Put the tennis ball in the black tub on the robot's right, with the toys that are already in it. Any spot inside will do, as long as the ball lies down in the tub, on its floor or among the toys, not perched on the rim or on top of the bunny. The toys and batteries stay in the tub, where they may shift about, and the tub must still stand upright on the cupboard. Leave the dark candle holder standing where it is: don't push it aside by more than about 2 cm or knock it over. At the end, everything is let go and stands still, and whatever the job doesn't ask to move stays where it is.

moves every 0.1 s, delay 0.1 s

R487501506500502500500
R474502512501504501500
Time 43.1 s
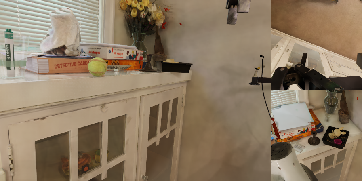C511 R556481362497600493474492404088e663405311

R461503518501506501500
R451503522501508501500
R447502523501509501500
R456501517500507501500
R456500517500508501500
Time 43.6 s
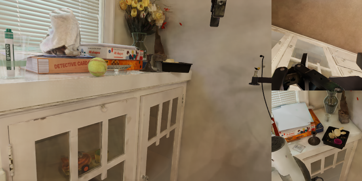C511 R545483368495600495468494406088e654403315

R454499518500509502500
R450498520500510502500
R459498516500508502500
R457500518500509502500
R455500519501510502500
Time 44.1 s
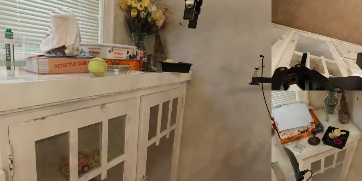C511 R531484373493600497459494409088e642401321

R450500521501511503500
R459500517500509502500
R457501518500509502500
R455501520500510502500
R450501522501511503500
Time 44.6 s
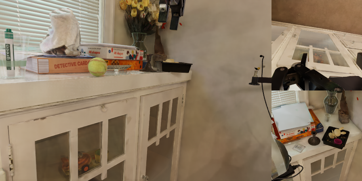C511 R518485379491600499450494413088e630402325

R459501518500509502500
R458502519500509502500
R455503521501510502500
R450503523501511503500
R459503519501509502500
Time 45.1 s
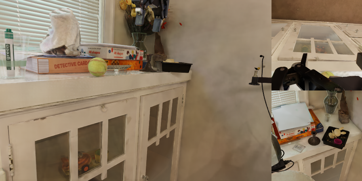C511 R505487385489599501441494419088e619404330

R458505520501508502500
R456506521501509502500
R451507523502510503500
R460505519501508502500
R459509520501508502500
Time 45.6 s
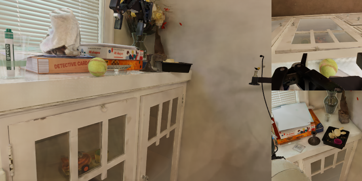C511 R491490391487599503433493426088e607409335

R459510520502507502500
R458511520502507502500
R461510519502507502500
R470506514502505501500
R475506513502504501500
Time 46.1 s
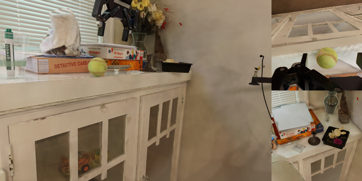C511 R480494397485599505428493431088e597415340

R479505511502503501500
R481505511502503500500
R483504510502503500500
R485504509
R487504508
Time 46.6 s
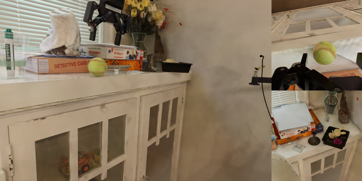C511 R474498399485599506426492433088e591419342

R488503508
R488503508
R489502508502502500500
R492500507
R494499505
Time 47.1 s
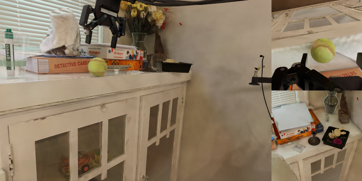C511 R471500400484599506425492434088e588422343

R496497505
R497497504
R497497504
R498497504
R498498503
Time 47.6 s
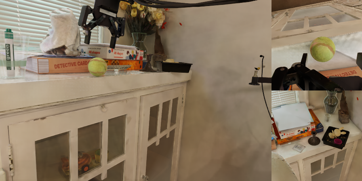C511 R470500401484599507425492434088e588423343

R499499502
hold
hold
hold
hold
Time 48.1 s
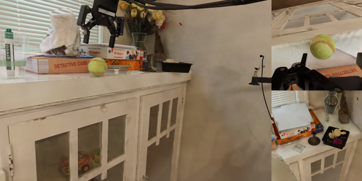C511 R469499402484598508424493435088e587423343

hold
hold
hold
R501507504
R501515509
R499525511
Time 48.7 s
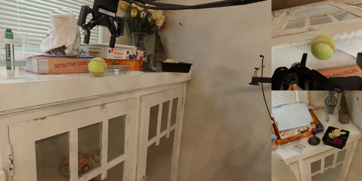C511 R470500402485599508424494435088e586424344

R497533511
R494535509
R492535508
R493531506
R494526505500499503500
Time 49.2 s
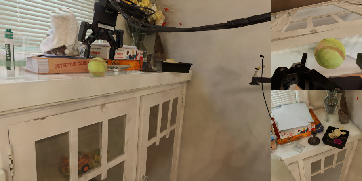C511 R469511405487599508423495436088e584427345

R496520504500499503500
R497515503499499503500
R498510502499499503500
R499506502499499503500
R499503501499499503500
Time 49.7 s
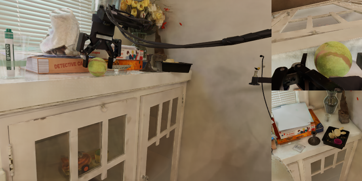C511 R468518406487599508423496436088e581430346

R499502501499498503500
R499502501499498503500
R500502500499499502500
R500502498499499502460
R500500496499499501460
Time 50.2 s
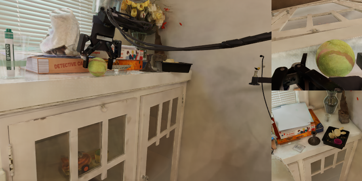C511 R467519407486599509424495435085e582430347

R500499496499499501460
R501498497499500500460
R502497498499500500460
R502497499500500500460
R502497499500500500460
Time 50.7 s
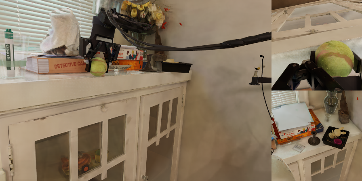C511 R467519406485599508424493435064e582430347

R502498499500500500460
R501499499
R501500500
hold
hold
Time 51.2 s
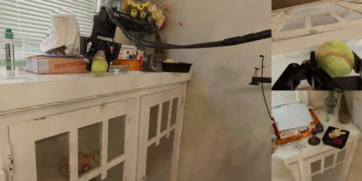C511 R468518406485599508424493435064e583429346

R500491500
R500481500
R502462500
R504446500
R508431502
R510423506500502499490
R516424515500505500490
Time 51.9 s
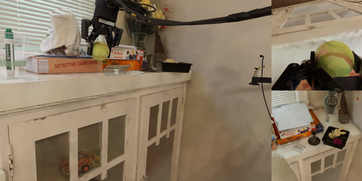C511 R469503406483598508424492435064e586425345

R521428523501508501490
R530441536501511502490
R537451545501514502490
R538468546500514502490
R535481543500513502490
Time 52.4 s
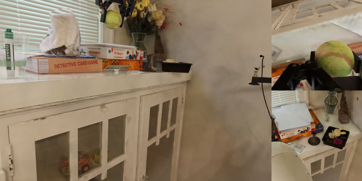C511 R478478416480597511419490441064e593419345

R532490538499512502490
R523497525499509501490
R522500525500509501490
R523501528500510502490
R526502534501511503490
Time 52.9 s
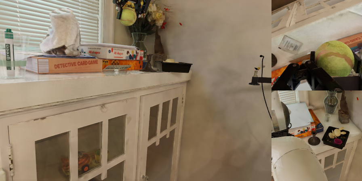C511 R490473430479597513414488451064e598417347

R521502528501509503490
R523503529501510503490
R523504530501510503490
R526505534501511504490
R521504528501509503490
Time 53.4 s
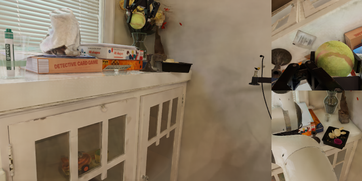C511 R499474441478596517410486459064e602415348

R522506529501510503490
R522507530501510504490
R525508533501511504490
R521507527500509503490
R522507529500509503490
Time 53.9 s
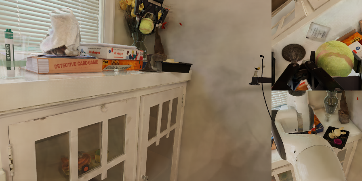C511 R509477453476595520407483469064e605415350

R521508530501510503490
R523509535502510504490
R518509529501509503490
R519510530501509503490
R520511533501509503490
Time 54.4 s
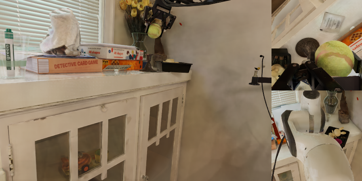C511 R518480464475594523405480478064e607415353

R522514538502510503490
R517513532501508502490
R517515534501508502490
R516515536502508503490
R519516540502508503490
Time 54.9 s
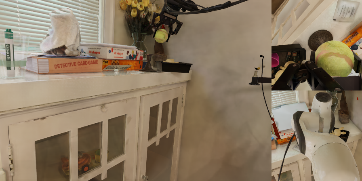C511 R528484474474593526404476488064e608416355

R515514534502507502490
R516515535502506502490
R516515535502506502490
R516515536502506502490
R515515535502505501490
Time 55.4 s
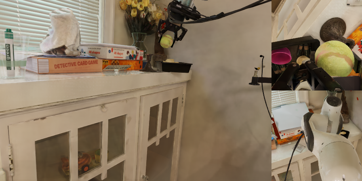C511 R536489484473592529404473496064e608418359

R507510527502503500490
R503508525502502500490
R500506523502502500490
R501505523
R501505523502502500490
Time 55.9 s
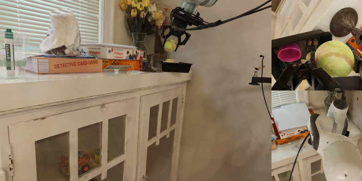C511 R542493490473591530404472501064e608420362

R501505522
R500505521
R499505520502501500490
R499504519
R498504518
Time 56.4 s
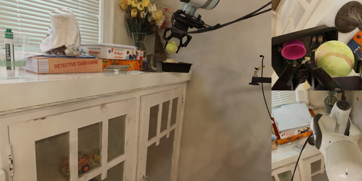C511 R545495494473591531404471503064e608421364

R496503516
R495502515
R494501513
R493500512
R493500512
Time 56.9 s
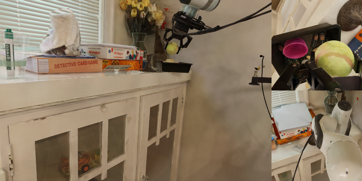C511 R546496495473591531404471503064e608422365

R493500512
R494500511
R496500508
R497499505
R499498501
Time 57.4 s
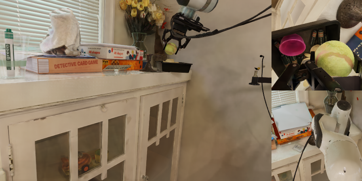C511 R544496498473591533404471503064e607424367

R499498498
R500498497
R501499496
R501500496
R502500496
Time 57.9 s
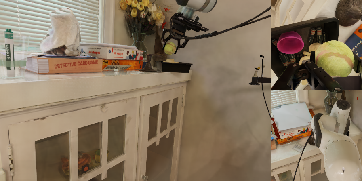C511 R544496499473590533404471502064e606425367

R502500497
R501499497
R501499497
R501499497
R501499498
R501499498
R501499498
R501500498
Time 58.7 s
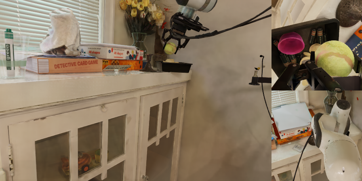C511 R544496499474591533404471502064e606424367

R501501498
R501501498
R501501499
R500501499
hold
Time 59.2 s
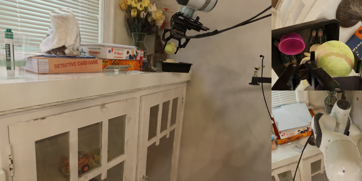C511 R544496498474591532404471503064e607424367

hold
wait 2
R497509503501500504490
R494518506502500507490
R493527508504499510490
R494533509505499510490
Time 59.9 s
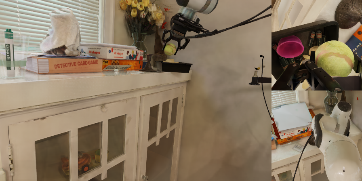C511 R543499498469589533406466502064e607424367

R496533510504499507490
R497531510503499504490
R497524510
R496519510
R497513510
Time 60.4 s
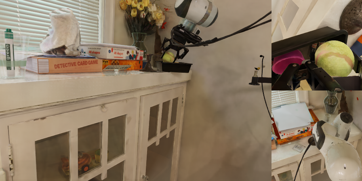C511 R542509498464587534408461501064e607425369

R497509510
R498506510501500501514
R498505509501500501507
R498505509501500501507
R498505509
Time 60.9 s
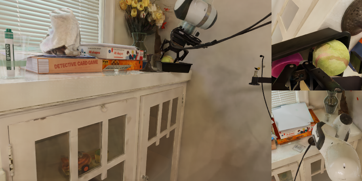C511 R542510499464587534408461501070e606426369

R498505509
R498504509
R498503508
R497501507
R498499504
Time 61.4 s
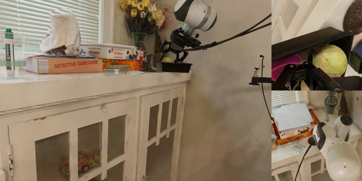C511 R542512500463586535408460501070e607427370

R498498502
R500491499
R501485497
R505472493
R509460489
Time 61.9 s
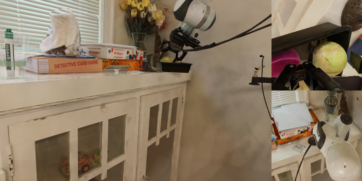C511 R541510502462585536408460500070e607428371

R516446481498500499519
R522436475498500498519
R526437470497501498515
R528445467496501497506
R524467470496502497500
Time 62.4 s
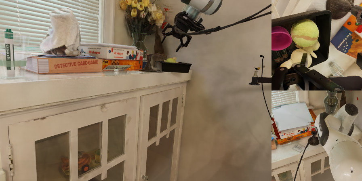C511 R543489501460584538409458498089e610422366

R519487474496502497500
R514502479496502497500
R512509483496502496500
R511508485496502496500
R510505486497502497500
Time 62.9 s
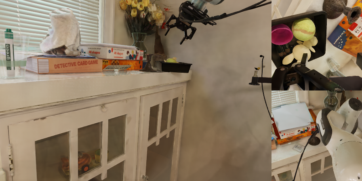C511 R546483497460584537409458498088e613417362

R509502488497502498500
R506500490
R504498493
R502499497
hold
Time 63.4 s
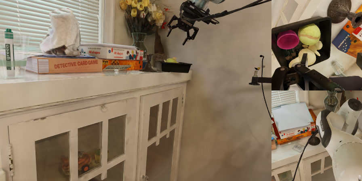C511 R549484494463586535408460501088e614416360

hold
R499501502
R498501503
R498500503
R498500503
R499500503
R499500503
R499500503
R499500503
R499500503
R499500503
R499500503
R499500503
R499500502
hold
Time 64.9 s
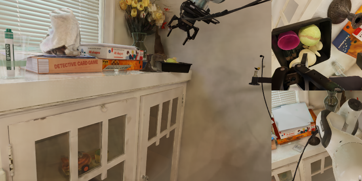C511 R549484494463586535408460501088e614416360

hold
hold
hold
hold
hold
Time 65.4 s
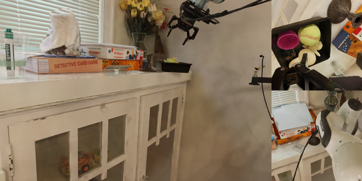C511 R549484494463586535408460501088e614416360

hold
hold
hold
hold
hold
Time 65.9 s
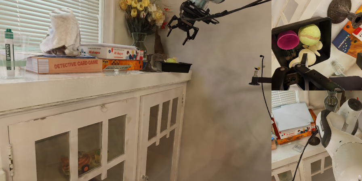C511 R549484494463586535408460501088e614416360

hold
hold
hold
hold
hold
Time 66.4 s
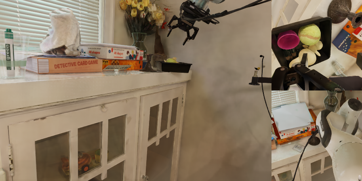C511 R549484494463586535408460501088e614416360

done
